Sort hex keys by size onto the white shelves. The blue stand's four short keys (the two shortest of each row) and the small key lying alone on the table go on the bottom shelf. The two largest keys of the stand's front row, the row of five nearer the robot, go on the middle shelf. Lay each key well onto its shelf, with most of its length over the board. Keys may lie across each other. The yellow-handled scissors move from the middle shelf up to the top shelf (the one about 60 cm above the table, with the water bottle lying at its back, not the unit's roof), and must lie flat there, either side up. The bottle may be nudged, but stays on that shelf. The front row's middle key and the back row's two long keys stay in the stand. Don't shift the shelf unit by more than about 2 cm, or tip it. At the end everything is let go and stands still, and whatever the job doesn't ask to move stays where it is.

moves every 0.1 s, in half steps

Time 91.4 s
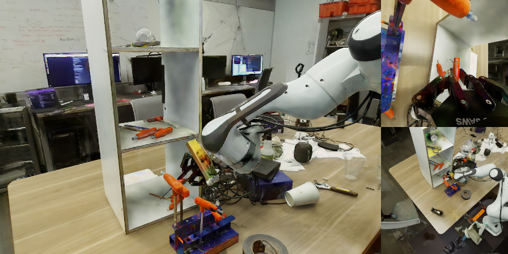C517 R491616449433570523452435558014e602509374

R394584579507508521490
R413568559506506512490
R434556545504504508490
R460554532503502505490
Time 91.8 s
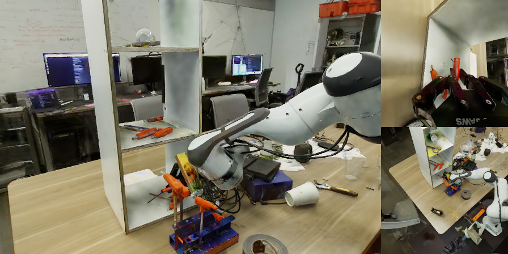C517 R481626455430566526457431558014e595526378

R480562522
R490562513
R492560507
R490544503
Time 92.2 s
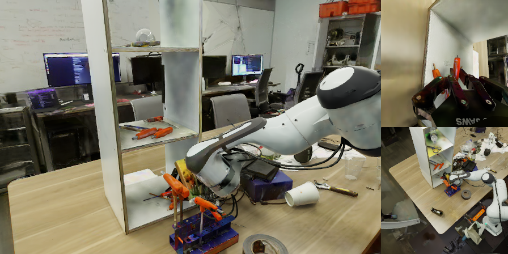C517 R480632458429565528458430558015e593533378

R489530501
R487522500500498500523
R488516499500498500523
R488516499500496500523
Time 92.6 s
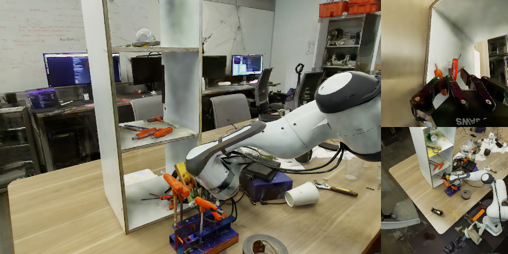C517 R479635458429565528459430558026e593536378

R490510500501498498516
R495500503501498498508
R498494503
R500492503
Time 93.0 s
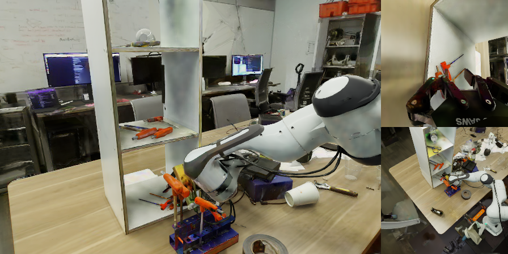C517 R478637458429565528458429557038e592538378

R503494500
R504496498
R502496497
R502496497
R502496497
R502498497
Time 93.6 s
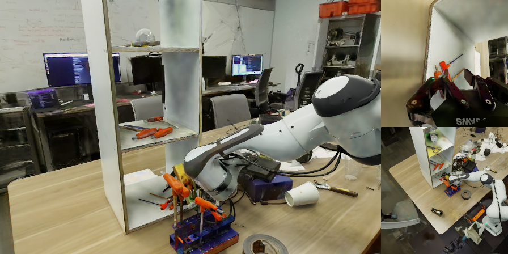C517 R478636458429565528458429557038e592537378

R502498497
R502500494
R502500494
R499500494
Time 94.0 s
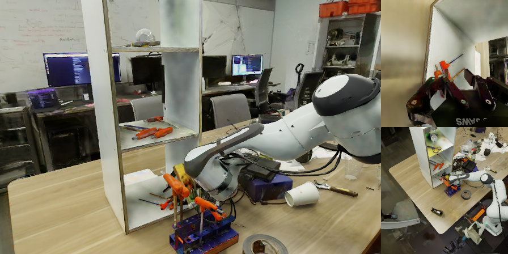C517 R478636458429565527457430557038e592537378

hold
hold
hold
hold
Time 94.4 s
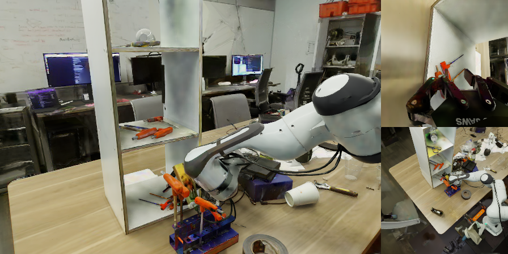C517 R478636458429565527457430557038e592537378

hold
hold
R506488499
R512476497
R526450493
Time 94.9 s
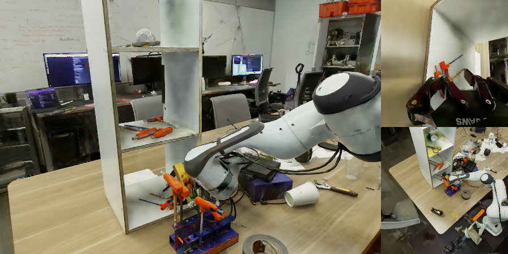C517 R478635458429565527457430557038e592536378

R541426487
R565402472499500494500
R583384456497500488500
R588384427493496467494
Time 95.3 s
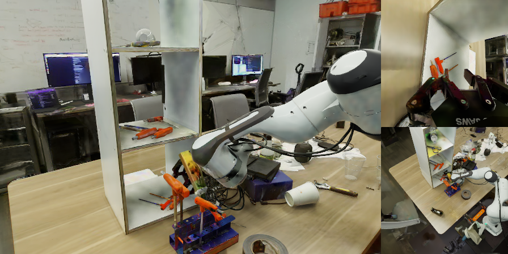C517 R485622456431567527456431557037e597521377

R575408427493498464494
R576410407492496445500
R555430424495496455500
R563414410493496441500
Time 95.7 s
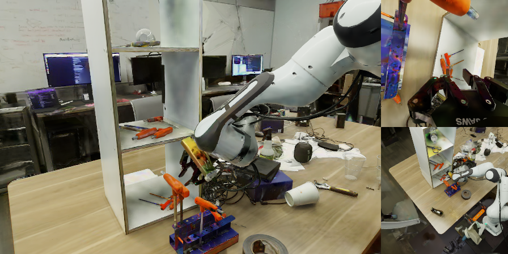C517 R495613448445580524443443559032e592496369

R571402393490494431500
R559420409491496444500
R557412405494490449500
R565426396491480450500
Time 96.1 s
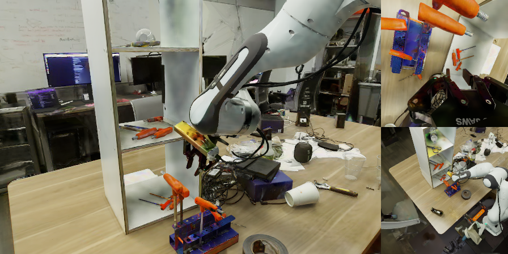C517 R505597437472594520427466559032e578472346

R578460398491464457500
R577480405490454467500
R565508424490440490500
R543522445493444499500
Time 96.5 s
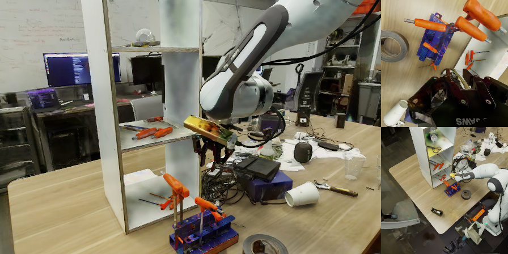C517 R515590427484598515416479550032e580464336

R535536456492434514500
R523544465490432523500
R509542469491432528500
R509548476492426537500
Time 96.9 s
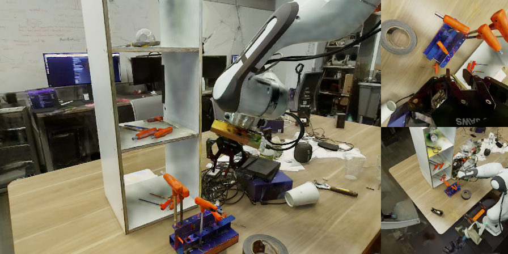C517 R525594423473596504407473526032e588463337

R492544484494438533500
R493552487494428543500
R493556489491416554500
R489560494490410561500
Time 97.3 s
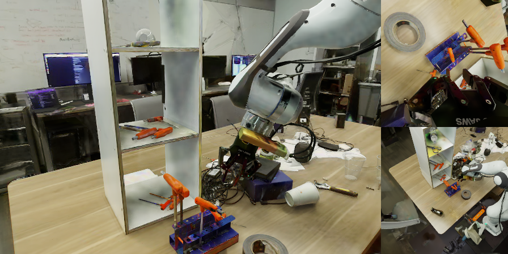C517 R532600419460591487409459497032e596467344

R489564504490410568500
R459568503494434556500
R433570501499456543500e533600594
R424550499503472528500e509572566
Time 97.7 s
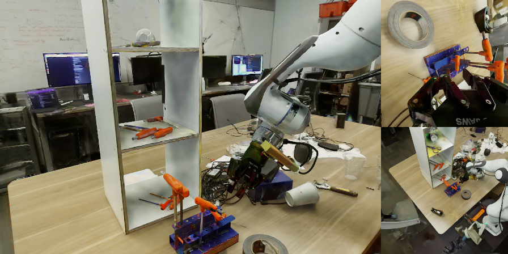C517 R535609419448581471422442478032e605477356

R428526497502480520500
R442506505505484517500
R454498510506486515500
R463498509504488514500
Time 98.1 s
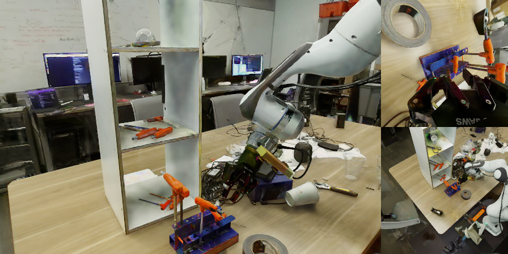C517 R531612418447579468424439476032e604480359

R465500506504488514500
R469502504504490511500
R478504503501494508500
R490502503
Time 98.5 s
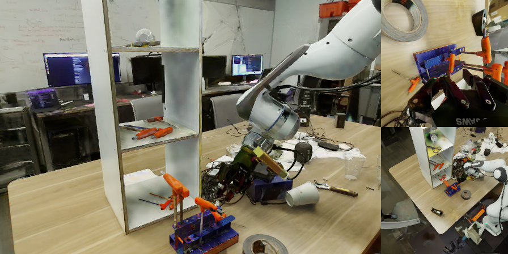C517 R526612418445577467429436471032e605482361

hold
R504498501
R506496499
R502498497
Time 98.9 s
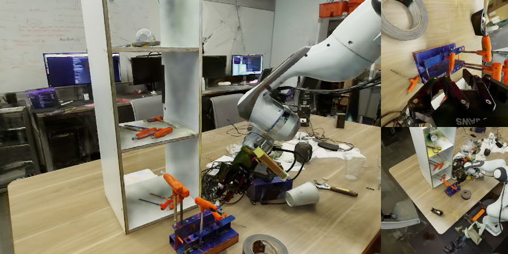C517 R526612419444576467430435471032e605483362

R501498496
R501498496
R502500497
R502500497
R502500497
R502500497
R502500497
R502500497
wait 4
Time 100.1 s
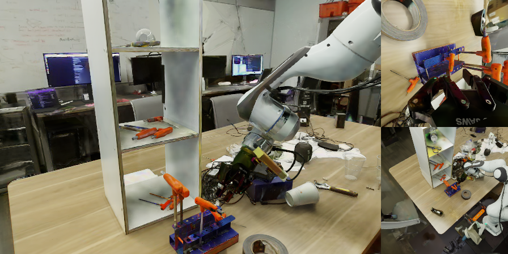C517 R526612418444576467430435471032e605483362

hold
hold
hold
hold
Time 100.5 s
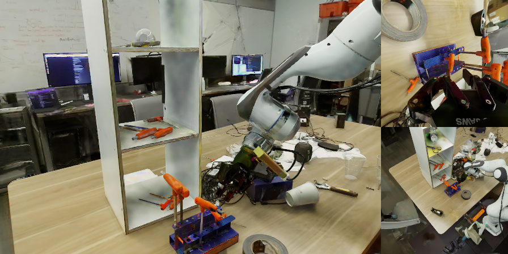C517 R526612418444576467429435471032e605483361

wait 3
R496510499
R492518497
R481536492501504498500
R470554489503506500500
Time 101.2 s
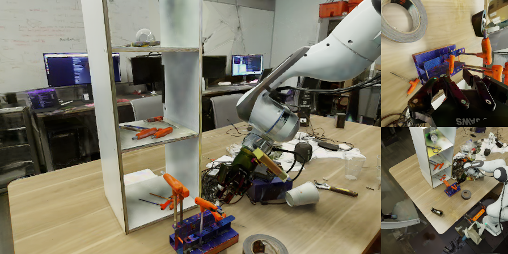C517 R526613417445577467429436471032e605483362

R464562487502506501500
R461564487500506503500
R467552494499506504500
R472540501499506504500
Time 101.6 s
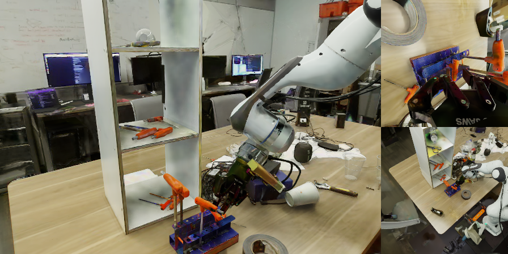C517 R522621413446577468428437471032e603486364

R479524507499506504500
R484516510501506506500
R486510514501506506500
R487510513501506506500
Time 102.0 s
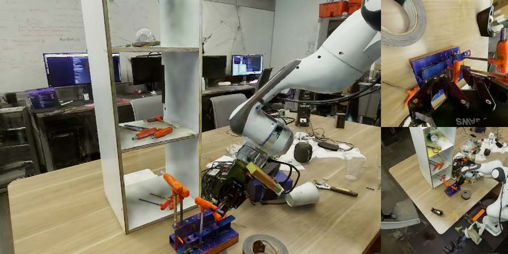C517 R521622413446578468428437471032e603487365

R486510512501506506500
R486508512499504504500
R487508510499504504468
R488506509501502506468
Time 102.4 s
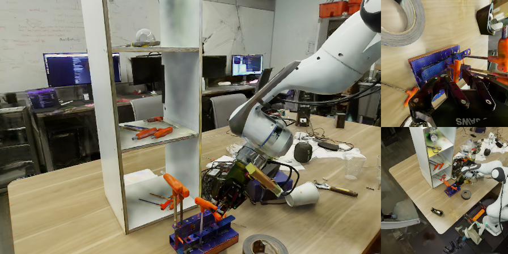C517 R521623414444577469427437473024e603488365

R491504508502500504471
R493502505500498503480
R498502503502498501484
R498502503502498501484
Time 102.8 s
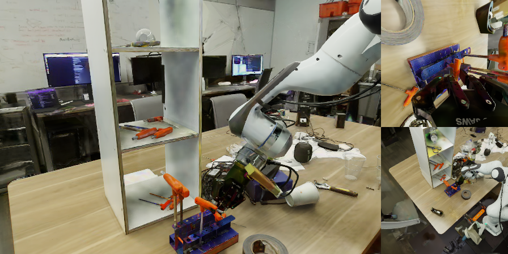C517 R520623414444576469428436474016e603488365

R498502503502498501484
R498502503
R498502503
R498502503
R498502503
R500494500
R502488494
R507472488500498500490
R513456480
R513438480
R515420478
R516410477
R515406474
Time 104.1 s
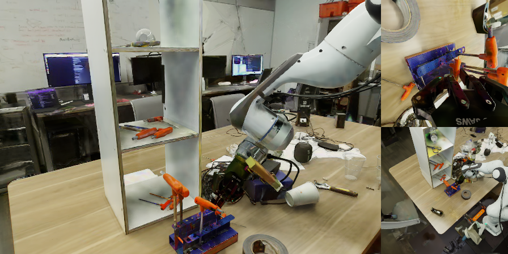C517 R520616415443576470429436473016e603484362

R515408474
R517410472495500496490
R518414471494500495490
R518416471494502495490
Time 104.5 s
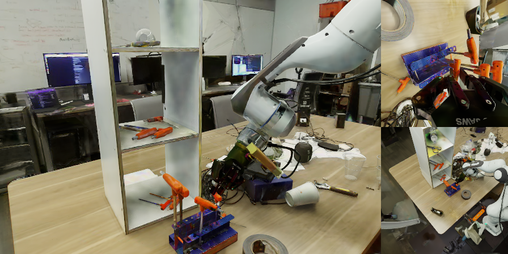C517 R520605415442576470429435471016e603478357

R518414471494502495490
R519410469494502495490
R520430468494500495490
R520454468493500492490
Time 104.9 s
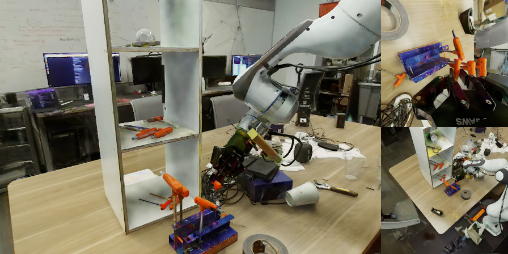C517 R519595416442576470430435471016e603473353

R522474466493502492490
R520486468492502494490
R519488469494502495490
R519488472494502495490
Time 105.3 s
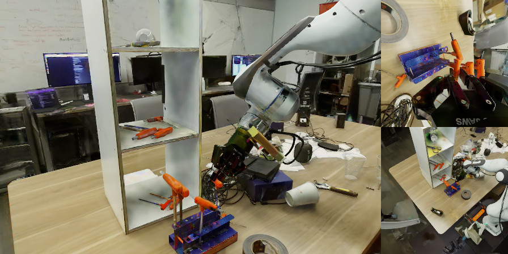C517 R520595414443576469429435472016e603472351

R517486475495500496490
R512488484
R507492491
R502498497
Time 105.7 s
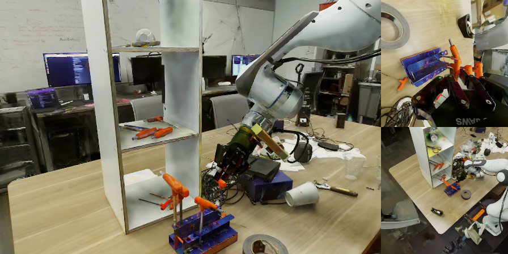C517 R522593411444576468428436474016e603470349

hold
R499502502
R498504503
R498502503
R498502503
R498502503
R498502503
R498502503
R498502503
R498502503
R498502503
R498502503
R498502503
R498502503
R499502504
R499502504
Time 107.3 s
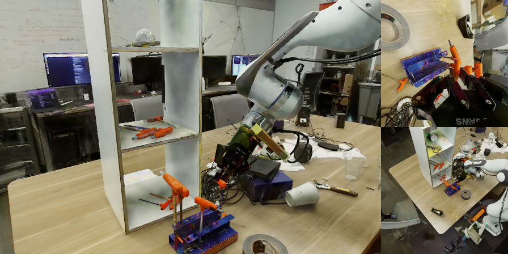C517 R522593411444576468428436474016e603470349

hold
hold
hold
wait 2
R494498508514490496490
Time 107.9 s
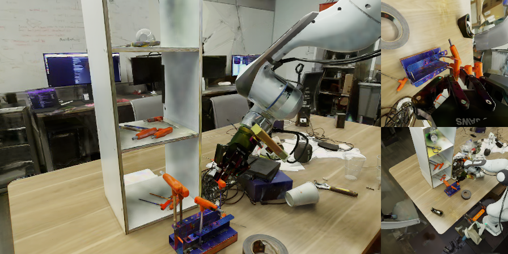C517 R522593412443576468428435474016e603470349

R486498517526480493490
R471494533550462486490
R460490545569446480490
R452484551581438478490
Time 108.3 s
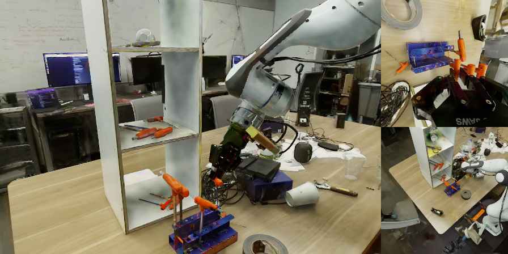C517 R519594416452584474431446451016e600470349

R451478553587434477490
R455476554588432475490
R464478553589430474490
R472480552589430474490
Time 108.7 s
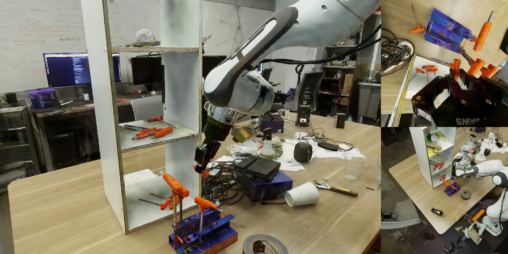C517 R508591426468595504456489411016e591468346

R475480551589430474490
R475482551588432475490
R473484550586434478490
R473502550575440485490
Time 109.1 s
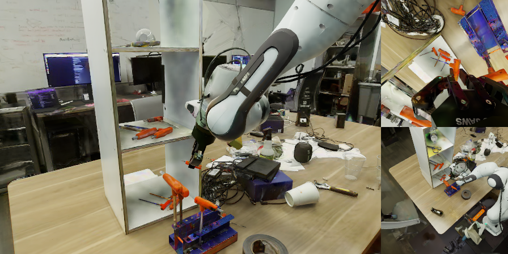C517 R502591435472589536492535407016e582469345

R472520552566446491490
R474556556548454500490
R473586563538458507490
R472620575526462513490
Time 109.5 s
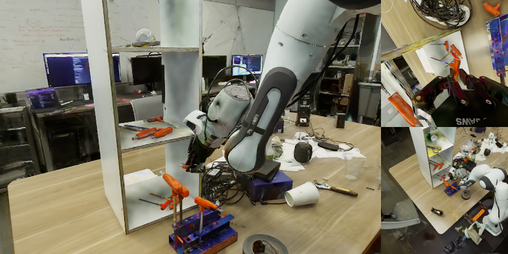C517 R500596440464580548512555418016e572475347

R476644585519464518490
R471650595514468521490
R465646600511472524490
R441614604508480522490
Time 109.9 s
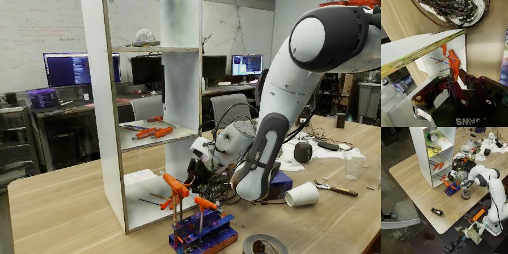C517 R498622450451575544524560424016e573500366

R420584608510488520490
R415558598510494516490
R419546586512498514490
R440538560512500514490
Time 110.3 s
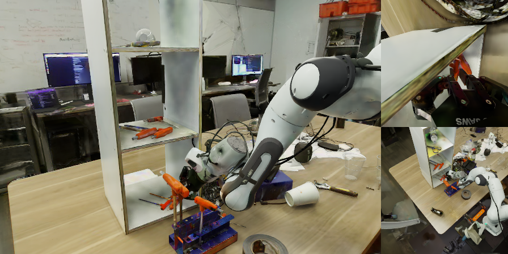C517 R488633461444570544522564426016e579522375

R462536539512500514490
R480524525510500510490
R484508518509498507490
R486494514508498506522
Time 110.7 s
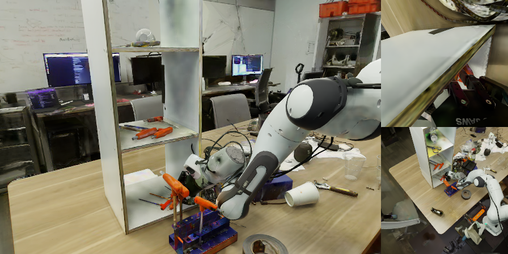C517 R486638464442568546520566427016e579531376

R486486512508498503522
R487484507508498503522
R485486503505498504514
R492492501503500502506
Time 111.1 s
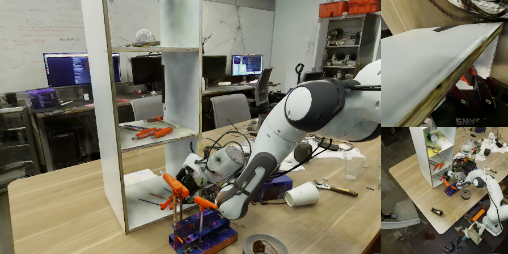C517 R485637465441566547520568429038e578532375

R496498502
hold
hold
hold
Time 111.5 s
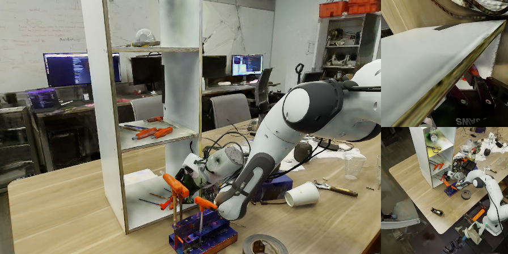C517 R484637465441565548519568430037e577532375

hold
hold
hold
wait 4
R507486495
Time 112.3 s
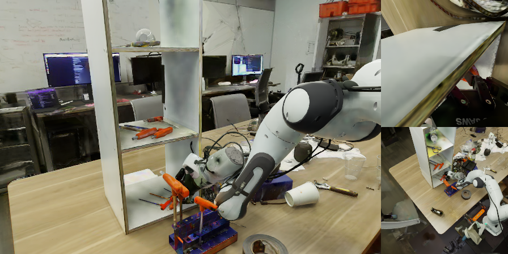C517 R484636465441565548518569430037e577532375

R510472490
R526452467498498496500
R540436443495498493500
R563430407493496477500
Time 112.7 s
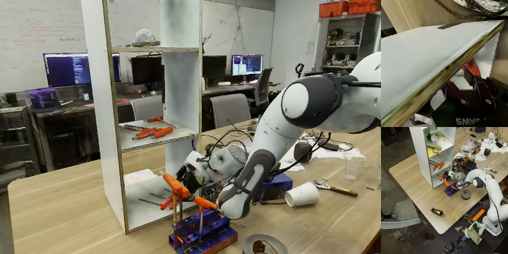C517 R486632463440564548519570431037e575525374

R581430378493492461500
R602420364498484432495
R616408360504476411495
R630404363506470395500
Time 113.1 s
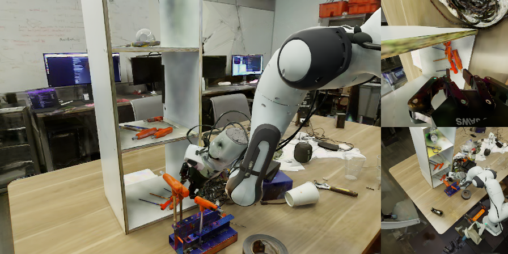C517 R493625452452575546540565436032e568504366

R636402366507466391500
R645428387497460406500
R651456412486456420500
R645500451471456446500
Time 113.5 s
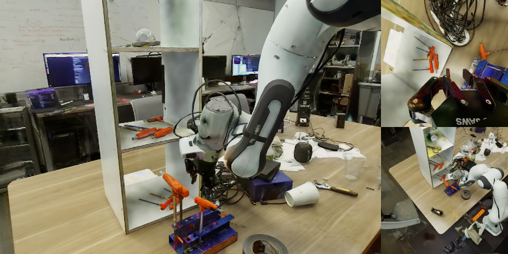C517 R511613439487590541579534450032e572480352

R618522476465464470500
R607546503453464486500
R573542504461470495500
R569566526448466502500
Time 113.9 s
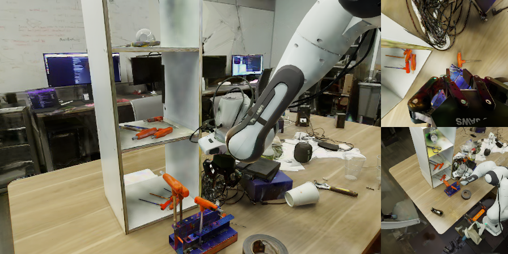C517 R528618440491598520590517459032e587481358

R568586546435460508500
R543600542444468509500
R513606536462480513500
R489582517479490511500
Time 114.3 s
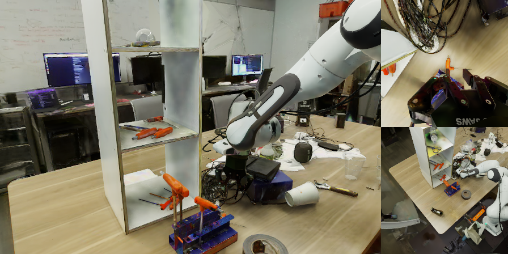C517 R538629445489599497594510468032e597494368

R474550497487494507500
R475512496492496504500
R484490498494496501500
R494484498496496499500
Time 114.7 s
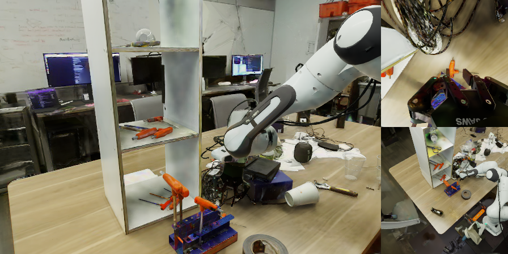C517 R535636446485599493594512469032e598501372

R497486495494496498500
R501490493
R502496494
R505500497
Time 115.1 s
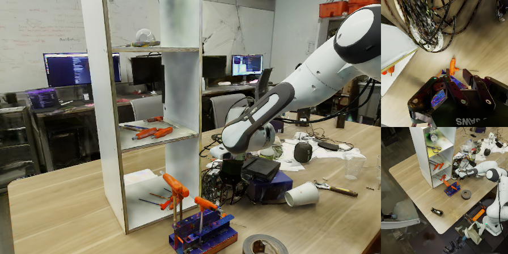C517 R534634445486599491595510470032e597501372

R506502499
R504502498
hold
hold
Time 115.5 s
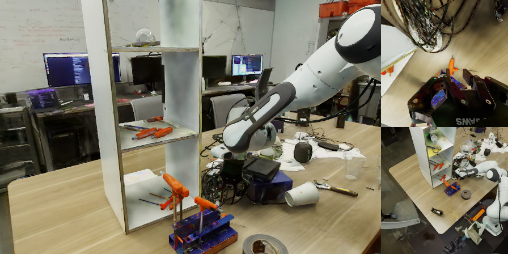C517 R535634445486599491595510470032e598501372

hold
hold
hold
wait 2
R500512500
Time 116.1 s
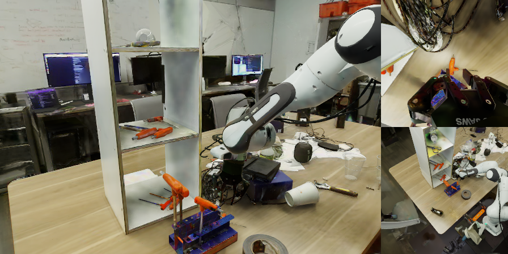C517 R535635445486599490595510470032e598501372

R497522500
R493546499503502500500
R489566501
R485576506503506500500
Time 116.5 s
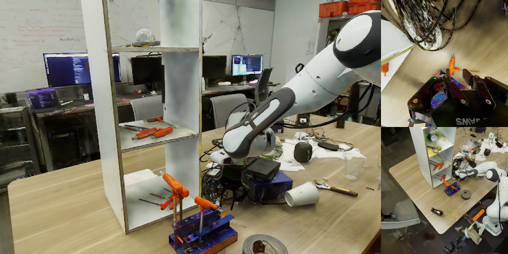C517 R534639443486598489595510471032e598504373

R486580512504506498500
R486564517504508498500
R488546521507506498500
R493526522507506498500
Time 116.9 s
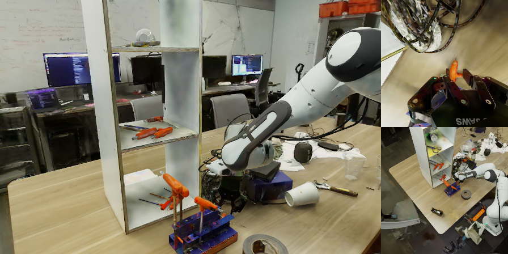C517 R533648442485598488595511470032e597510375

R497514523508506496500
R498508522507506495500
R500506520507506495500
R498506519507504495500
